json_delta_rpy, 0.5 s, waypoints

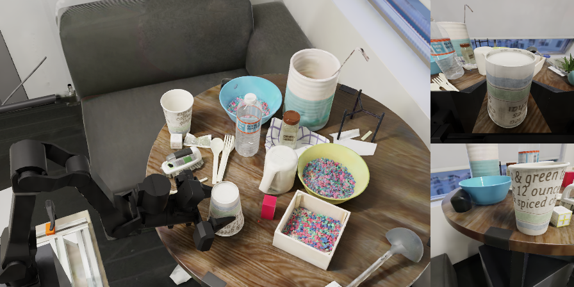R 462 -51 83, 97 -10 -24, -10 -99 0, 70. Camera 202 -591 989, 26 60 -76, 92 -40 0

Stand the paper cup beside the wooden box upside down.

{"arm": {"position": {"x": -0.2, "y": -1.0, "z": -20.8}, "rotation": {"roll": 0.3, "pitch": 0.0, "yaw": -0.1}, "grip": 0.79}}
